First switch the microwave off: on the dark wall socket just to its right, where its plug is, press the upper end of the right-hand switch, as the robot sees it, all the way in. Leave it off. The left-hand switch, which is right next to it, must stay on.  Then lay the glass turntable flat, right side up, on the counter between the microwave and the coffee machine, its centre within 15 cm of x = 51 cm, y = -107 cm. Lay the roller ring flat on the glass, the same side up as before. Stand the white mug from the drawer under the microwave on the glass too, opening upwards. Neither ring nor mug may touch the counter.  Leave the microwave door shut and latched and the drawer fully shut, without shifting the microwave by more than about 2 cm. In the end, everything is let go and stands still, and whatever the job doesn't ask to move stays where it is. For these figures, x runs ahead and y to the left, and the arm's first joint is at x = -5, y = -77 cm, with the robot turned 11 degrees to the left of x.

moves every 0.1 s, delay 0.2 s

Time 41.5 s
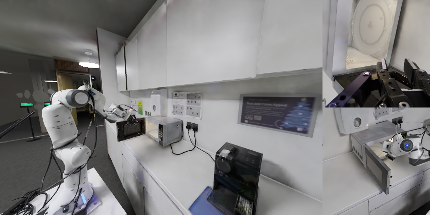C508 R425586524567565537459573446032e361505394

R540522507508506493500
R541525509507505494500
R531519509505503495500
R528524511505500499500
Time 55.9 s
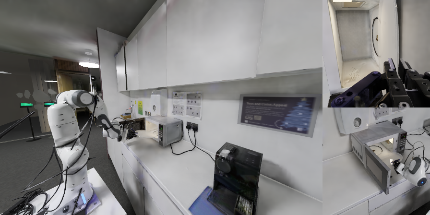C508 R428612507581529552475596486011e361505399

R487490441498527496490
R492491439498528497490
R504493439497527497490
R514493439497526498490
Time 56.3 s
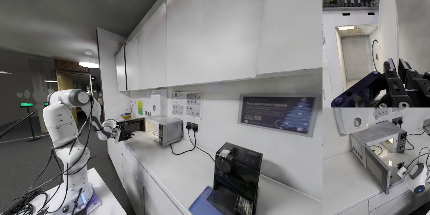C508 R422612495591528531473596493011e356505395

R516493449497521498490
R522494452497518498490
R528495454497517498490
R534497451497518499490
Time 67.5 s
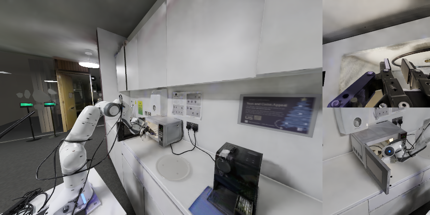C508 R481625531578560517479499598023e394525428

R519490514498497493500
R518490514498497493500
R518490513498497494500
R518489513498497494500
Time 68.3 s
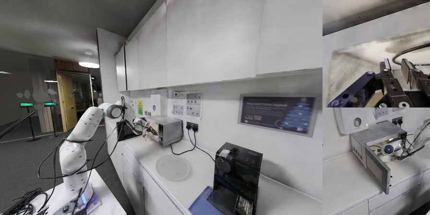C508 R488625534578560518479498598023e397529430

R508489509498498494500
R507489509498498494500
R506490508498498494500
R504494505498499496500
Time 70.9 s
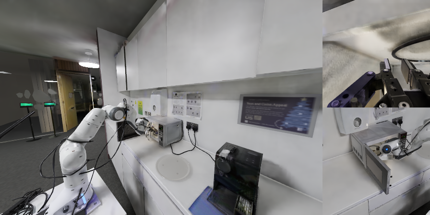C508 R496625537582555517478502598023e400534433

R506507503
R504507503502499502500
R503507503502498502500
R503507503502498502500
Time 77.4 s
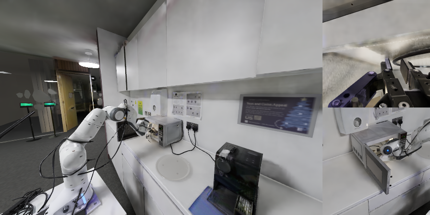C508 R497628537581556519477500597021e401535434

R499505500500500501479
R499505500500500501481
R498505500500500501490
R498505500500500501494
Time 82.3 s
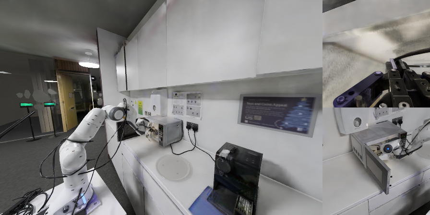C508 R497625537580556519476500597006e401534433

R496496498
R492491495
R483487489
R476484483
R469485477
R464486472
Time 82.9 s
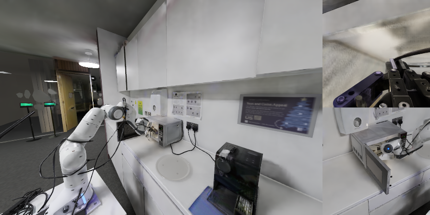C508 R495624536580556519476500597006e399531431

R460489468
R458492466
R465493472
R466493471
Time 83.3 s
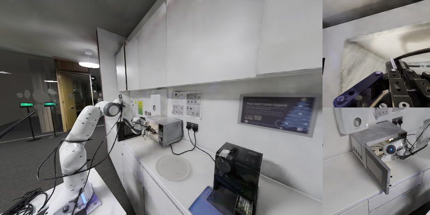C508 R485621529579558519476501597006e393524426

R466493471502501498494
R471493475502501498494
R470492474502502497494
R469491472503502497494
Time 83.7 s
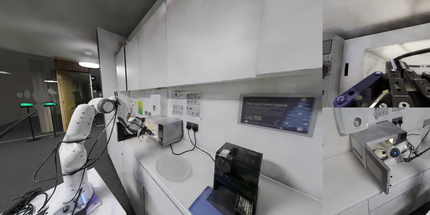C508 R475621520579559517477502597006e387518421

R466492469503503497494
R474491477503502497494
R475491475503502497494
R474490473504503498494
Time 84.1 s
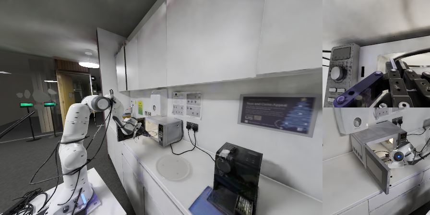C508 R465621512580558515480503598006e381513415

R471491469504504498494
R477491476504503498494
R479491472504505499494
R481491468504506499494
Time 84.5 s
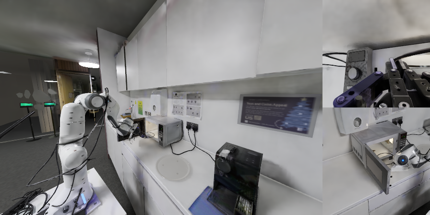C508 R458620503581557512483503598006e375510410

R481492462504508499494
R485492472504506499494
R489491470504507499494
R495491467504508499494
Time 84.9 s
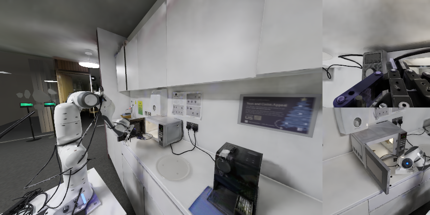C508 R453620492582557508488503599006e369507403

R498492461504510499494
R499493471504508500494
R505493469505509500494
R510492467505510500494
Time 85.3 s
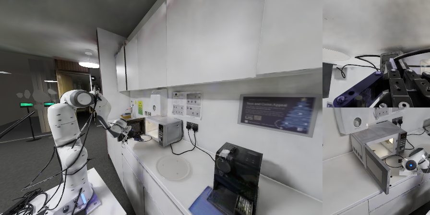C508 R450620480583556501496504600006e365505397

R515493462505511500494
R513493472505508500494
R514493472505509499494
R516494471505510499494
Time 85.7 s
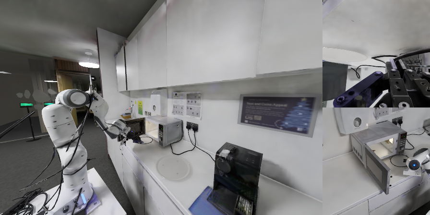C508 R452619468582556493505504600006e362505393

R519495466505511499494
R516495476505509500494
R519496475505509500494
R522496474505510499494
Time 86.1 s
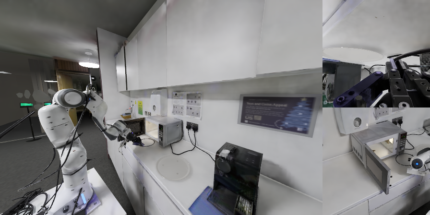C508 R456619457582556485515504599006e360504389

R527497470504511499494
R523497478504509499494
R525498479504509499494
R529499478504510499494
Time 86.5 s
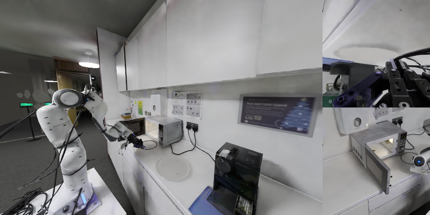C508 R461620446580556477525504597006e360504388

R533501474504511499494
R529501482504509499494
R533503484504509498494
R538503485504509498494
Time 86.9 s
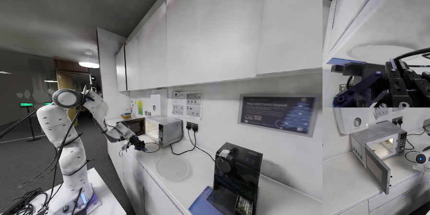C508 R466620436577556469534504594006e362504387

R545504482504510497494
R541503488503508497494
R544504488503508497494
R546505487503509497494
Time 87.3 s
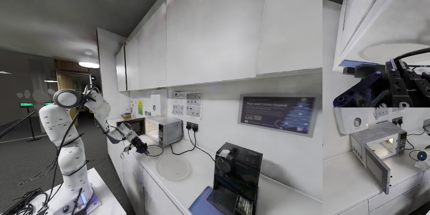C508 R472622427573557462544503590006e365504388

R551505482502510497494
R545504487502508497494
R546505486502508496494
R547506485502509496494
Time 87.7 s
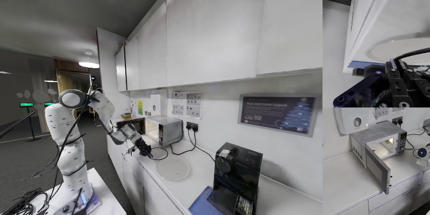C508 R480623419569557455553503585006e370505391

R551506480502510496494
R545505486502508496494
R546507484502509497494
R546508484502509497494
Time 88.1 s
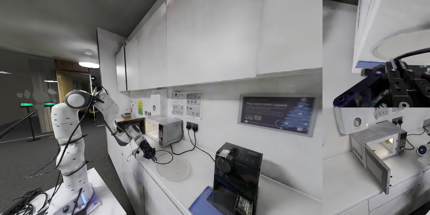C508 R488625411564557449560503580006e376506394

R546508483502509497494
R544508484502509497494
R539512489502507497494
R533514495502505497494
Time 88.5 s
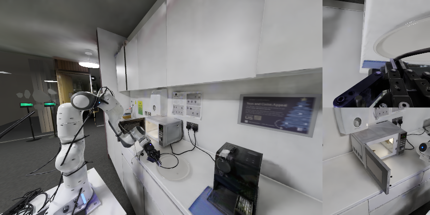C508 R496627404560557443567503574006e383508397

R529515499502504497494
R525513502503503497494
R522511504503502497494
R520510505503501497494
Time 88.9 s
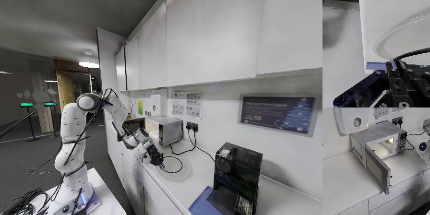C508 R501630400557556440571504570006e389511399

R519510506503501497494
R518511506503500497494
R518511506503500497494
R518509506503500497494
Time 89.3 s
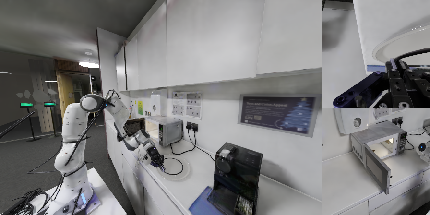C508 R501632399556556439572504569006e391512400

R519507507503499497494
R518505507502499497494
R518505507502499497494
R518504507502498498494
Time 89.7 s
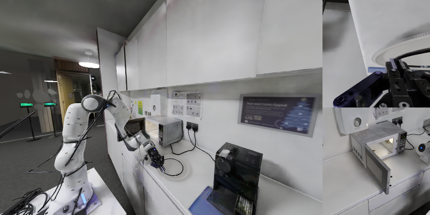C508 R501634399555556439573503568006e392513401

R518504507502498498494
R516504506502498498494
R512503505
R507501503
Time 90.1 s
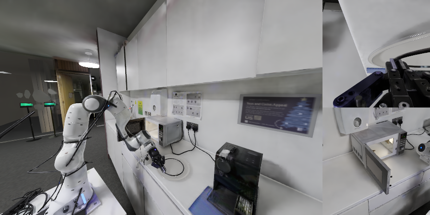C508 R503635400556556439573502569006e394513402

R503500503
R499500502
R498500501
R497500500
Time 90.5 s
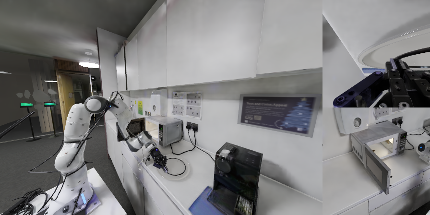C508 R506635400557556440572501569006e395514403

R497500500
R497500500
R497500499
R497500499
R497500499
R497500499
R497500499
R497500499
R497500499
R497500499
R497500499
R498500499
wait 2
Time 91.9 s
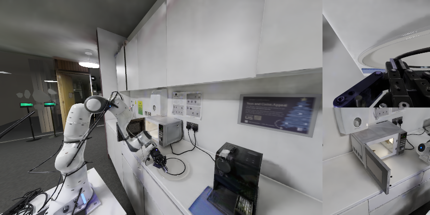C508 R506635401558556441572500570006e395514403

hold
hold
R500500500500501500518
R500500500500501500518
R500500500500501500517
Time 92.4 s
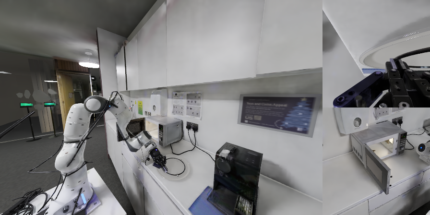C508 R506635401558556441572500570006e395514403

R501500500500500500509
hold
hold
hold
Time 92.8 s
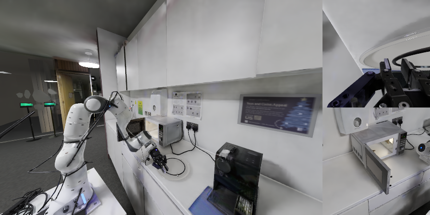C508 R506635401558556441572500570023e394514403

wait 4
R497485503
R494470507
R487457517499498501500
R479448526497495503500
R471452532495492505500
R466460534494490506500
R465468534493489507500
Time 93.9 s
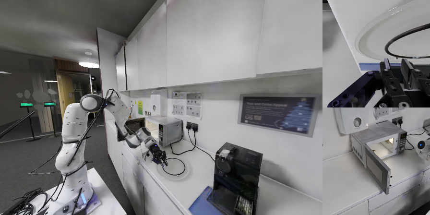C508 R504627406559557443570499572023e389511401

R472477523494492505500
R473478523493491505500
R473478525493491506500
R471477530493489507500
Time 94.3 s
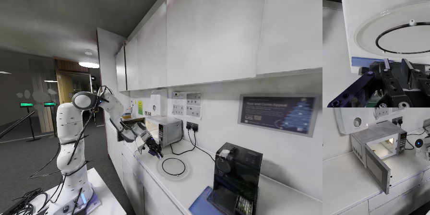C508 R497620418562559448561504579023e380508397

R476478523494492505500
R475477524493491505500
R474477525493491505500
R472476530492489506500
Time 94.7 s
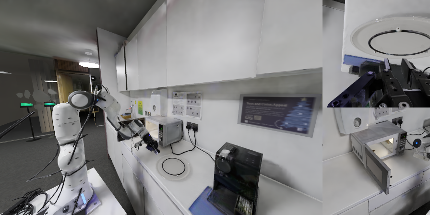C508 R490616427564560453552510585023e375506396

R476479523493492505500
R476479523493491505500
R475478525493491505500
R472477529493489506500
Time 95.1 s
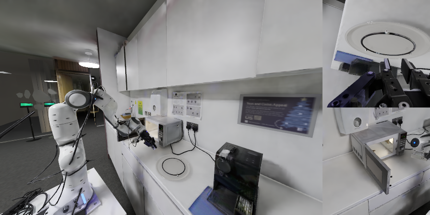C508 R484612437566562458543515589023e371506394

R476479523494492505500
R475478523494491504500
R474478524493490505500
R471477528492489505500
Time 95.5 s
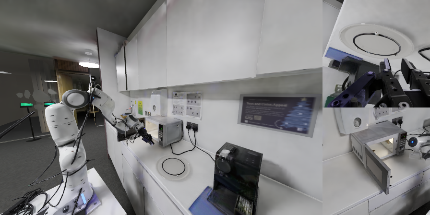C508 R478609446567564463533520592023e368505393

R476480522493492504500
R475479523493491503500
R474478525493490504500
R471476528493489504500
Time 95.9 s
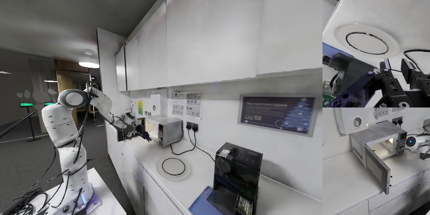C508 R471605454568565467523524594023e365505391

R476478522494492503500
R475476523494491502500
R474476524494490502500
R470475528493489503500
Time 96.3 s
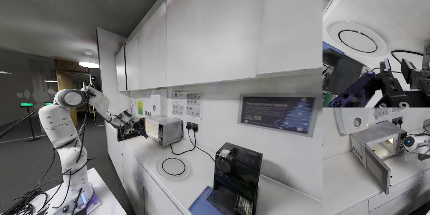C508 R463601463570566473511527596023e362504389

R475478522494492502500
R473477522494491502494
R472477523494490501494
R468475526493489501495
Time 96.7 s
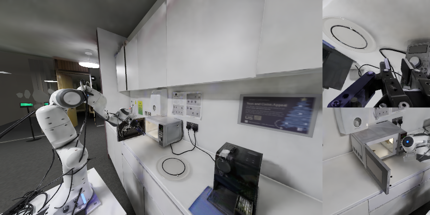C508 R456597471571567479500530595023e359504388

R473478520494491501500
R471477520494491501500
R470477520494490501500
R466475523494489500500
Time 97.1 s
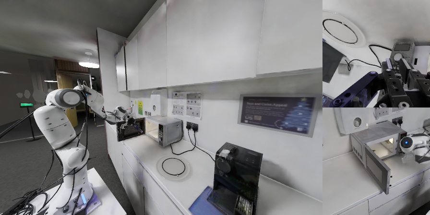C508 R448593479572567485490533594017e357504386

R472478518494491500500
R470478518494491500494
R469478520494490500494
R465476523494489500495
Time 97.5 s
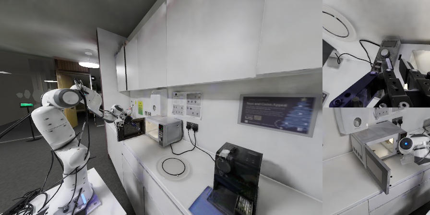C508 R439589486574567491480535591017e355504384

R471479518495491500500
R470478518495491500500
R469478519494490500500
R465476522494489500500
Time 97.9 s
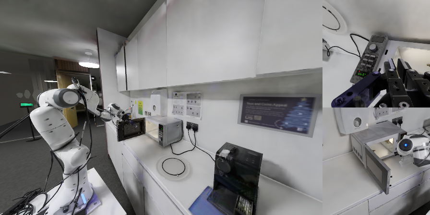C508 R430585493575567498470537588011e354505383

R471479518494492500500
R469479518494491500494
R468478520494490500494
R464477524494489499500
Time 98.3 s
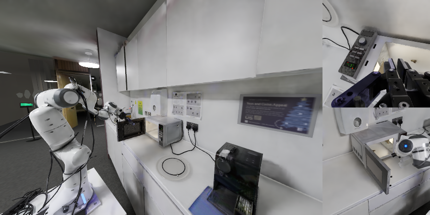C508 R421580499575566504461539583010e353505382

R471480518495491499500
R470481519495491500500
R469481521494490500500
R465479525494489500490
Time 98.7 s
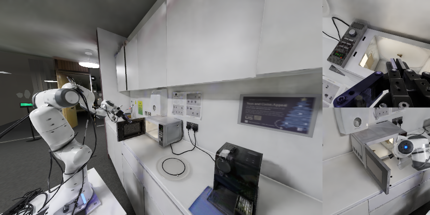C508 R413576505574566510453541578005e352505382

R471482521494491500494
R470486524494491500500
R469489528493491501500
R465490533493490501500
